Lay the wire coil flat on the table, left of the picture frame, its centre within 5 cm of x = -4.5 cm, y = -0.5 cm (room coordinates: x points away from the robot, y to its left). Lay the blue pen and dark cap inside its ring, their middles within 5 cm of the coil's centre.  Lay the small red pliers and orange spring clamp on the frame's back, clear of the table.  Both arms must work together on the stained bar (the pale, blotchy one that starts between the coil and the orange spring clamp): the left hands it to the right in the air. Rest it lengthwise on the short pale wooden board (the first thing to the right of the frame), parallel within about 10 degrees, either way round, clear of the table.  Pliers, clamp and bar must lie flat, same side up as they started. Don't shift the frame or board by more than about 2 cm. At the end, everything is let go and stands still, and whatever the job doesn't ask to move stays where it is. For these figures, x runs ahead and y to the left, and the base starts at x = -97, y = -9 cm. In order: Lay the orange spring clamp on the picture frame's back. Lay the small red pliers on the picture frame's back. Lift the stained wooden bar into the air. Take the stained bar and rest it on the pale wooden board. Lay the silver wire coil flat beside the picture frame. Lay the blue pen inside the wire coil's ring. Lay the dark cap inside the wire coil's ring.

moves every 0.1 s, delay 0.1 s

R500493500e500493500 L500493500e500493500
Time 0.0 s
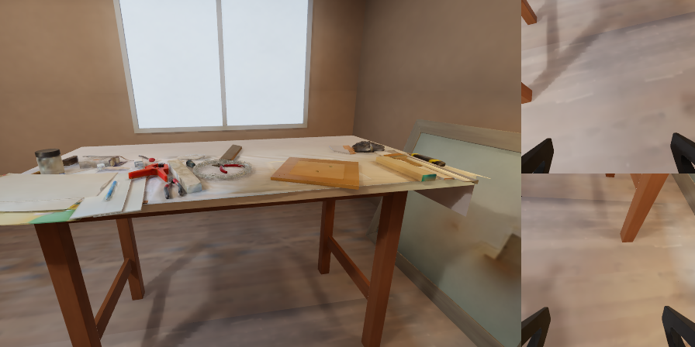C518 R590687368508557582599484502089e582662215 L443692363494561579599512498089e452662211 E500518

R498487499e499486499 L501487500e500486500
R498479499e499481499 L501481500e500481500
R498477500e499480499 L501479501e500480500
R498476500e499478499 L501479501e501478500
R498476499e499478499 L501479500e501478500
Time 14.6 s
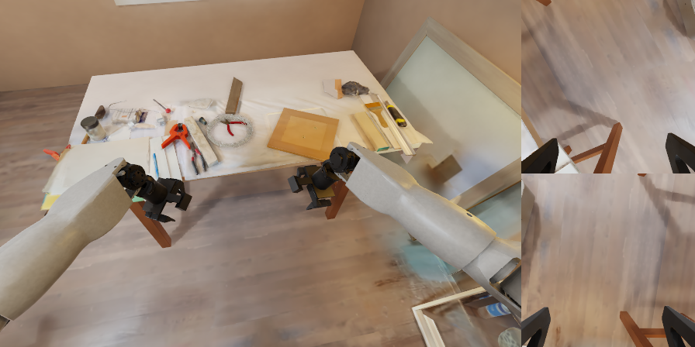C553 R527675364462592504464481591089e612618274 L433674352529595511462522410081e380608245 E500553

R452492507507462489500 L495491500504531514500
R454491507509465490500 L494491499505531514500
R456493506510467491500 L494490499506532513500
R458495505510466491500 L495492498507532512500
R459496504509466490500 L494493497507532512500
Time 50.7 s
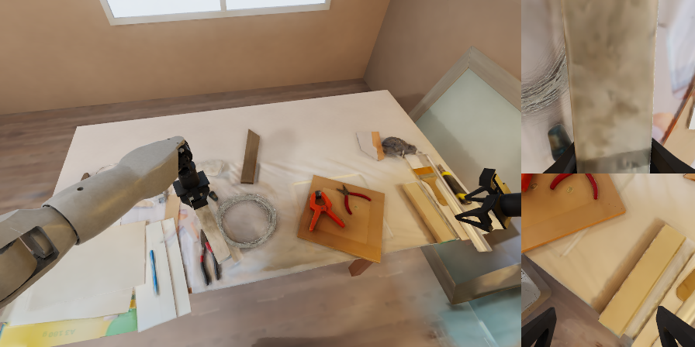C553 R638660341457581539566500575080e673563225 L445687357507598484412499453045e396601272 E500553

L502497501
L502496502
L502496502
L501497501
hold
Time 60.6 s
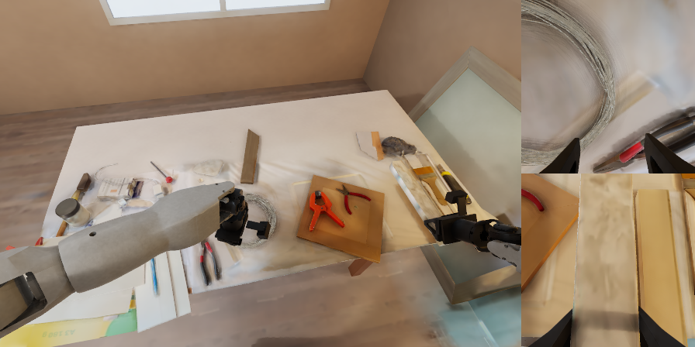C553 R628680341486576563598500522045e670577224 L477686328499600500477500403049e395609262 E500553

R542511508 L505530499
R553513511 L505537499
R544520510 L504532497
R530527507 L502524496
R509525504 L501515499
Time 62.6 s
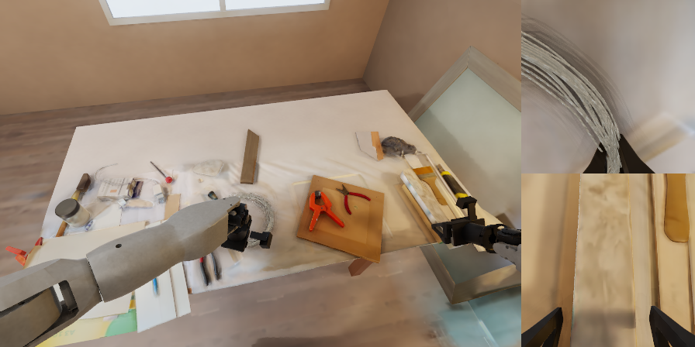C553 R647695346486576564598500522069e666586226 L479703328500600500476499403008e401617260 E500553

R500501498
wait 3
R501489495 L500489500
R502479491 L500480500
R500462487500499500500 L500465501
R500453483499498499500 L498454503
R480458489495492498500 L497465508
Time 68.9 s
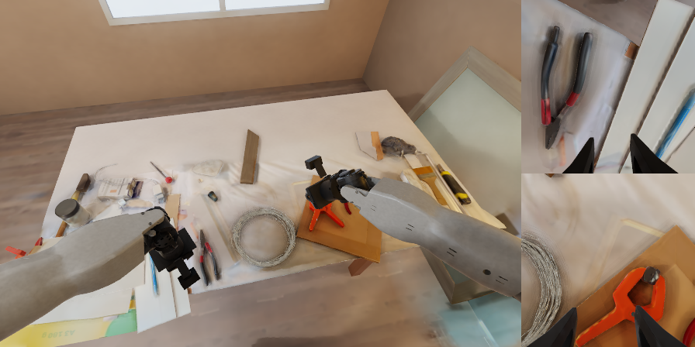C553 R535672359472585545584499554046e629616263 L440682307500600499420500440027e368593233 E500553

R433500515e457500542 L438502496500519501500
R424491520501497501500e449500544 L432511497501516503500
R421484527502497502500e443500542 L458510498500508502500
R421487523501497502500e440498539 L485503497
R423493519e439496536 L504499498
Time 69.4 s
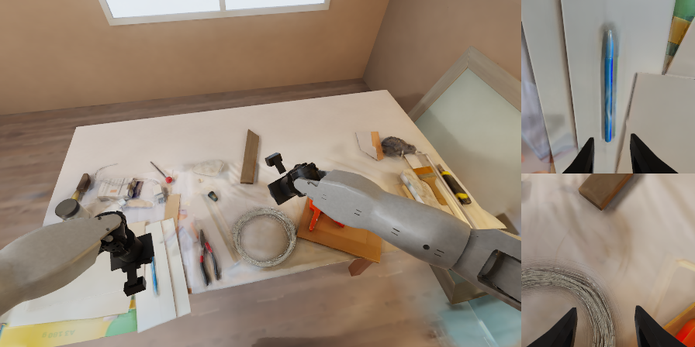C553 R507674364471586541582500557046e609618277 L415684306498600501407499462027e362582226 E500553

R422495517501497501500e437493534 L504499499
R421495517500497501500e434489532
R420494518500497501500e430485530
R419491521e426481529
R416491521501497501500e420478526
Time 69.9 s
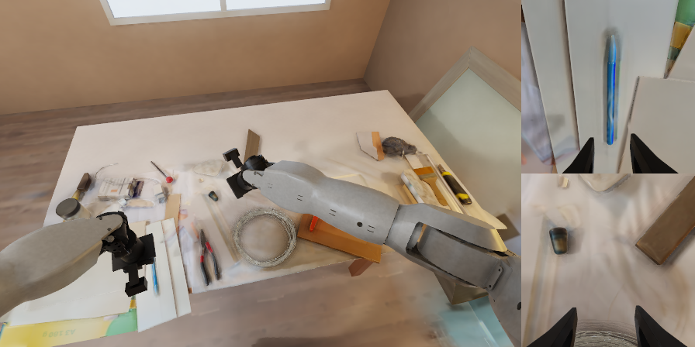C553 R481675372471587540581500559046e586615290 L421683309499600500407499464027e365581229 E500553

R431515517e427483516
R445539511e431491505
R467533507e454495500
R484519500e476498498
R496502502
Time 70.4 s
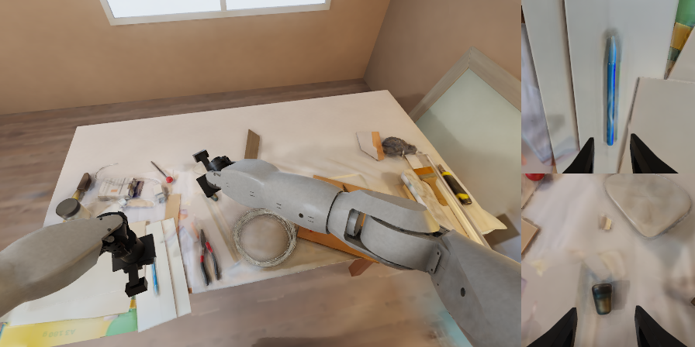C553 R458684377469587539579500561046e561611295 L421683309499600500407499464027e365581229 E500553

R501496504
R501494505
R501496504
R500497503
R500496502
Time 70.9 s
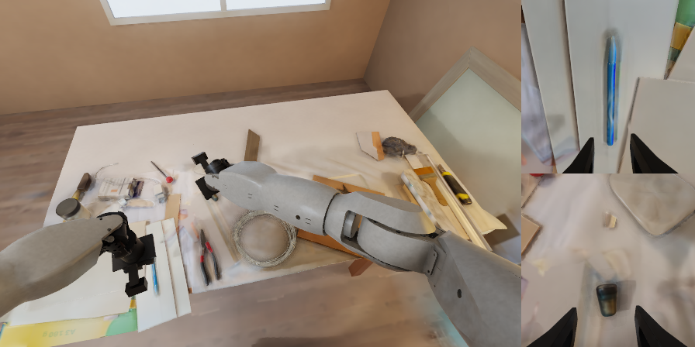C553 R458685377469587539579501561046e560611295 L421683309499600500407499464027e365581229 E500553

R500497501
hold
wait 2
R499513500500494500500 L499513501500502500500
R499527501500489500500 L499527502500504500500
R504534503500492498500 L499536500500503500500
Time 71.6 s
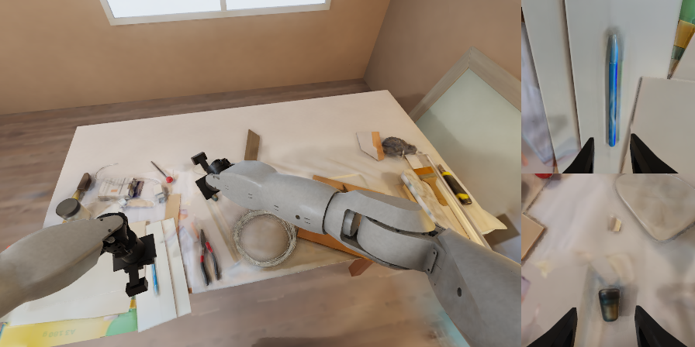C553 R457688377466586538575501566046e559610295 L420686310499600501406500465027e365582230 E500553

R502530504500497499500 L503538498
R496522499 L502525499
R494515496 L502514500
R497510494 L501506502
R499505495 L500504502
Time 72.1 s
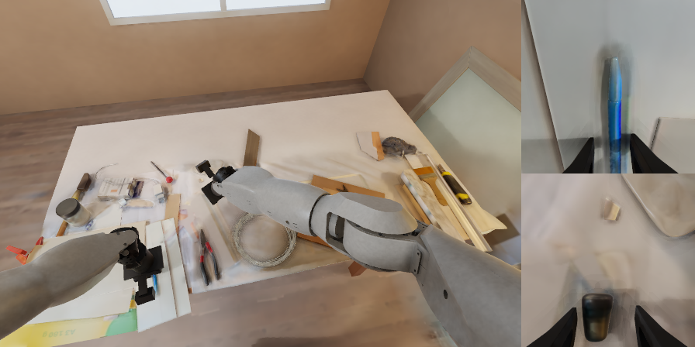C553 R458699379465586536572500569046e553610294 L421700308500600499405500468027e368589231 E500553

R499501498500500500460 L498502503
R500500499500500500460 L498501503
R500500499500500500468 L498500502
R500500498500500500478 L499500502
R500500499500500500478
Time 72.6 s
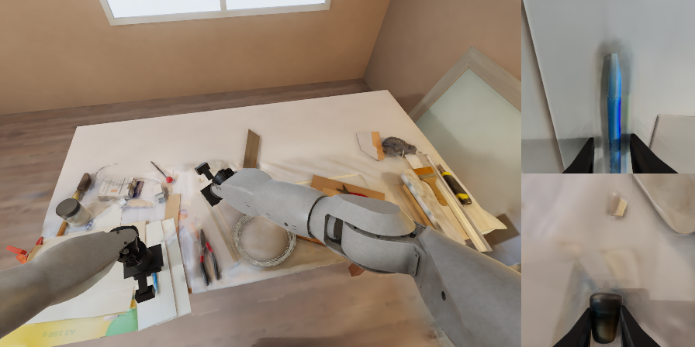C553 R457700378465586536572500570023e552610294 L421700309500600500405500468027e369589232 E500553

R500500499500500500478
L499500501500500501473
L499500500500500501473
L502500500500500499487
L501498499500500500493
L501497498500500500493
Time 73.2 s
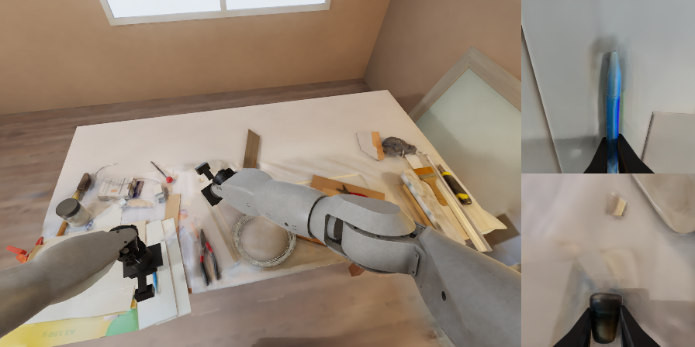C553 R457700378465586536572500570023e552610294 L420700310499600501405500467008e369589232 E500553

L501498498499501500493
L500498499
L501498499
R500489500 L501498499
R500479500 L501498499
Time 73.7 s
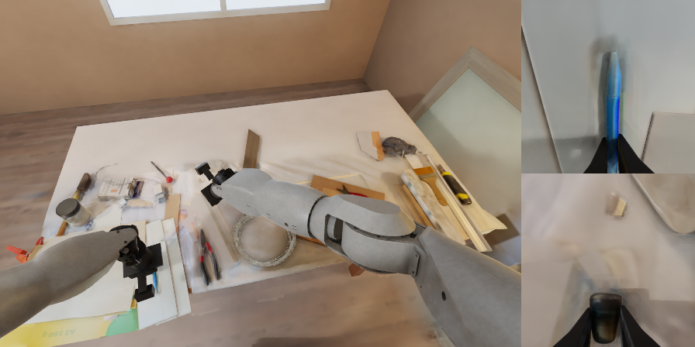C553 R457700378465586537572500570023e553610294 L420700310499600501405500468008e369589232 E500553

R501462501 L501488499
R502451503 L501478499
R502463507 L500462500
R502482508 L495451503
R503496504 L495464505
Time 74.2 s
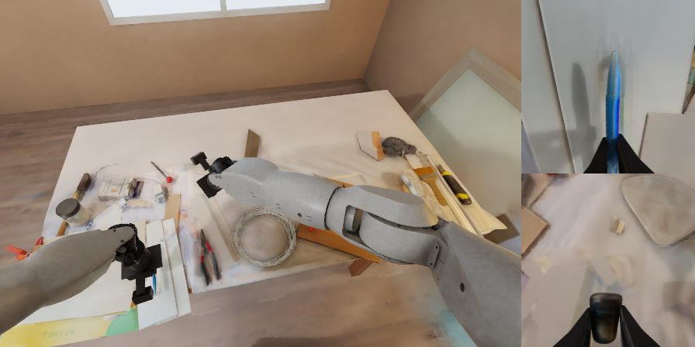C553 R457685378464586537572500570022e561608297 L422692307500600498405499469008e367586231 E500553

R501501498 L495484505
L498497502
R501498501 L501502497
R500497502
R500497501 L499498501
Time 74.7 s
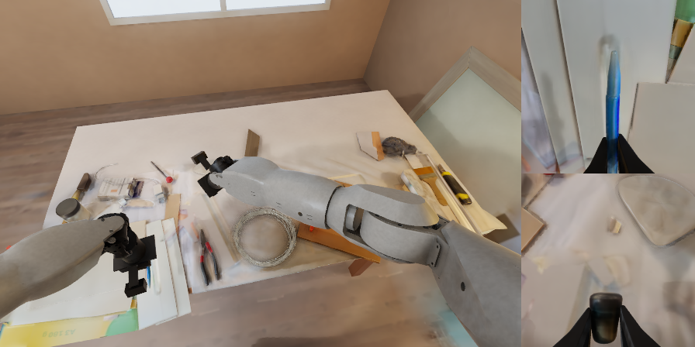C553 R457685378464586537572500570022e562608297 L421685309500600500405500468008e365582230 E500553

R500498501 L499498500
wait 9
R509499494
R517499488
R534500477
R549504470
R561506464e574505488
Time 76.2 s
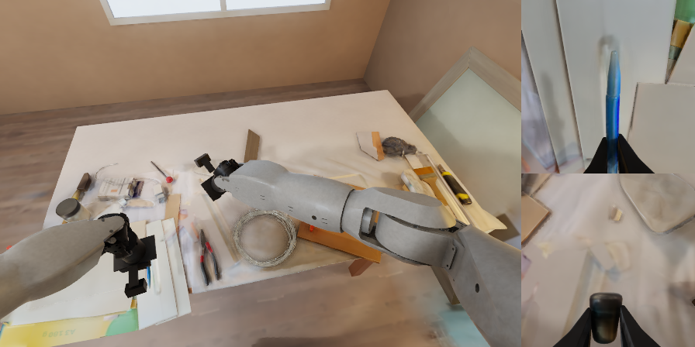C553 R463684373464585537571500570022e571609296 L421685309500600500405500468008e365582230 E500553

R566505459e577501485
R567502457e579498481
R569499455e580497475
R573500451e581494470
R577503447e582492465
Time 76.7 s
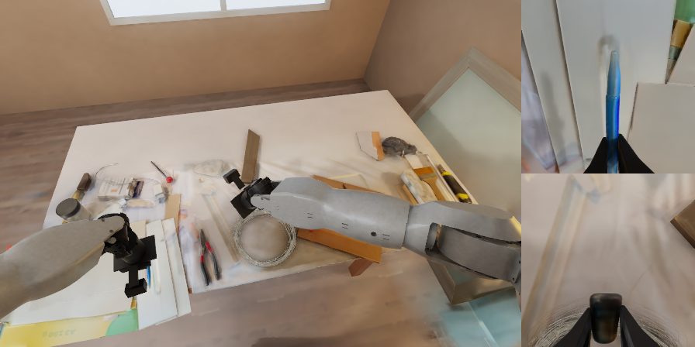C553 R487685358464586537571500570022e599611290 L421685309500600500405500468008e365582230 E500553

R570517452e568496465
R561528459e554500465
R541534473e530505474
R519533485
R499518497
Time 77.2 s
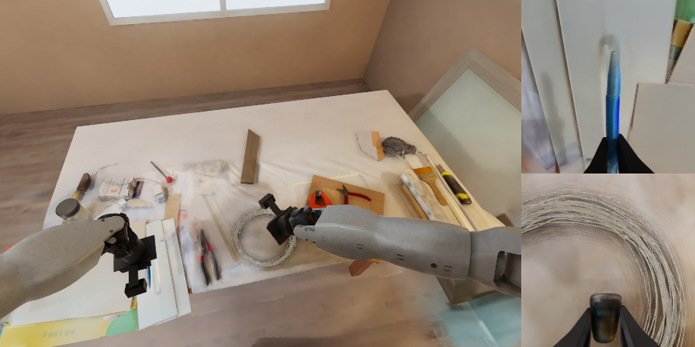C553 R512697343467587536572499569022e621611279 L421685309500600500405500468008e365582230 E500553

R491505502
R495502502
hold
R501499501500500500518 L509499504
R501499501500500500518 L517499507
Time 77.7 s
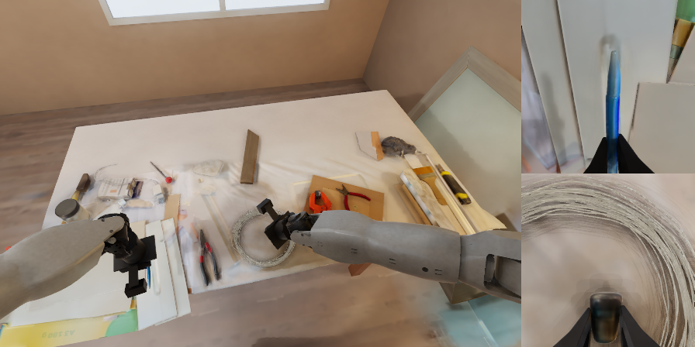C553 R505701341464586536571500571023e615614278 L417686306499600500406499467008e363584227 E500553

R501499501500500500516e500503495 L537499513
Re500504495 L552498518
R501487498 L565498522
R501476497 L568498523
R500478500 L547498516
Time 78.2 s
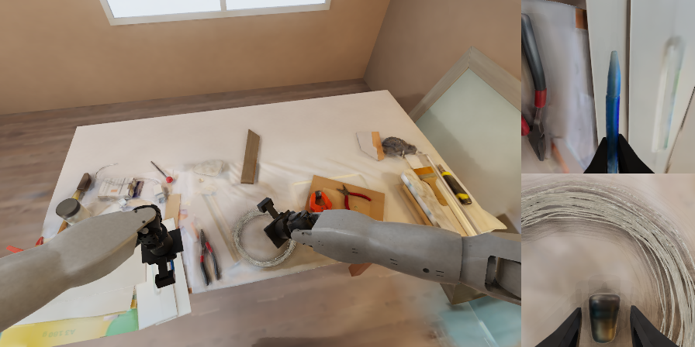C553 R510698342465587536572500570039e620613277 L439685315498600499405498468008e372593239 E500553

R508466501501498500500 L544498516
R510473501 L524498511
R516463500501498500500 L536498515
R512475503 L531497510e518517512
R526477492501494501500 L542498514e527522517
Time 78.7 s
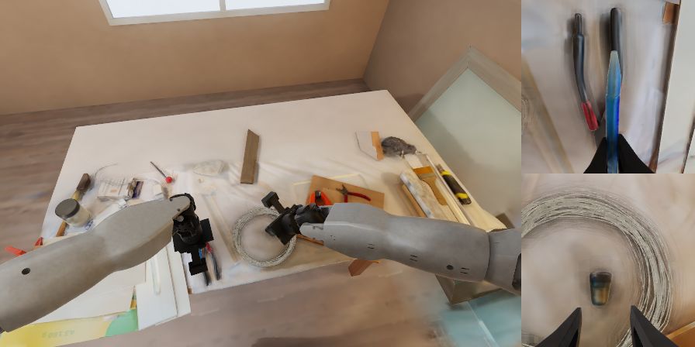C553 R509687339464587534569500572039e624609276 L453686320499600499406498467008e380604246 E500553

R524488495501496501500e524478496 L532500508
R541485489501494500500e537470488 L539499513
R530486497501496499500 L530498510
R539481495501494500500 L543497516501499499493
R549481488501490500500 L557497520
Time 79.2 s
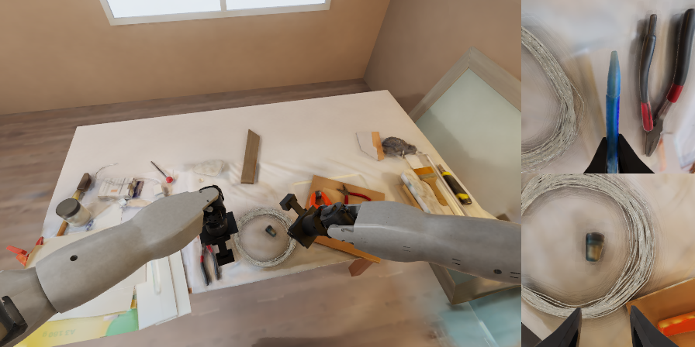C553 R526681335461587531563501578039e640598272 L473685328499600499405499468008e395611257 E500553

R561479481501489500500 L566501523
R571479484502490499500e549464455 L573503523
R573477483502489499500e546465449 L554518517e546515522
R574477479502488499500e544464446 L535533512e536514511
R576479473500487499500e541462443 L514534505
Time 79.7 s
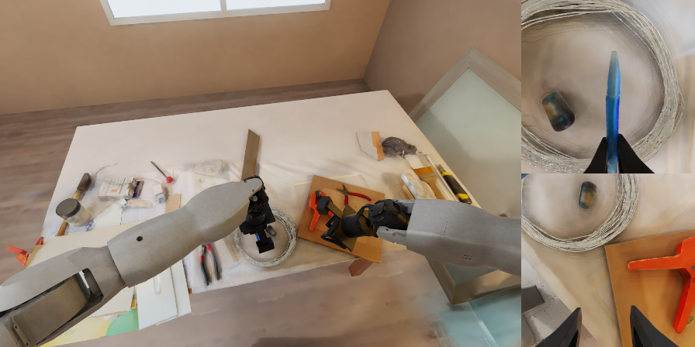C553 R550673329456586525548500587039e657585259 L499690337500600501405501468008e414619269 E500553

R580480471500486499500e538460440 L500530498
R560484480501491499500e526471455 L497521498
R538488490501495499500e515482471 L500513500
R516495496 L502505500
R498498499 L504500501
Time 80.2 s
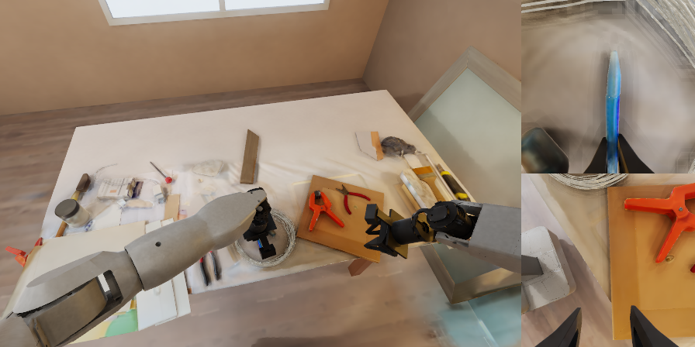C553 R570669320453587518536500593039e666575242 L494704335499600499406499465008e416624265 E500553

R494497500 L502498501
R497497500
R498497501
R498497501
R499497501
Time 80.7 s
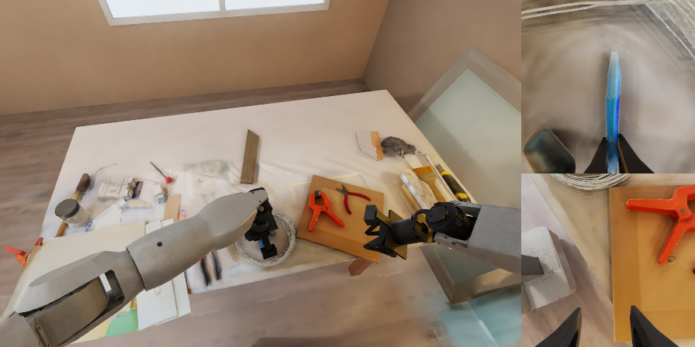C553 R569669320453587518535500594039e666575242 L495704335500600500406499466008e416624265 E500553

R499498500
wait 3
L500499500500500500514
L500499500500500500514
L500499500500500500511
hold
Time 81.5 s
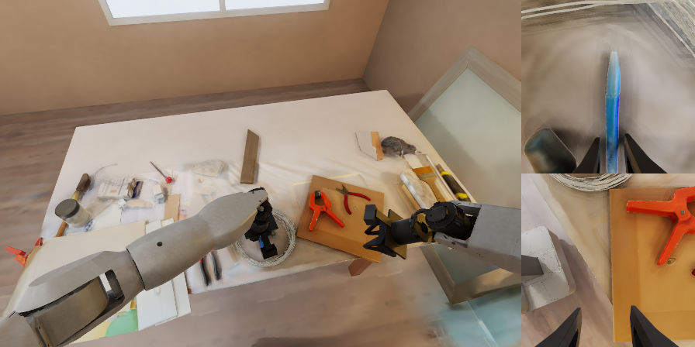C553 R569669320453586518535500594039e666575242 L495703335500600500406500466019e416624265 E500553

hold
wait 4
L500487500
L500474500
L496457498501499500500
L489446497501496500500
